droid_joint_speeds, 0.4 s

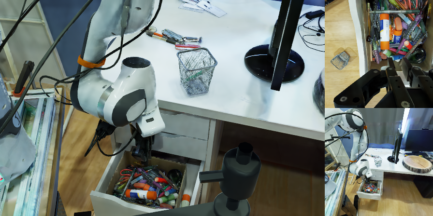R joints 39 63 -9 -137 -13 200 74, 314 164 -146, 3 -7 -100, 44 90 -5, 19. Camera 280 -536 708, 9 73 -68, 99 -12 0

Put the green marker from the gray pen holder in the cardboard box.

[0.32, -0.94, -0.24, -0.46, 0.14, -0.47, -0.06, 0.77]
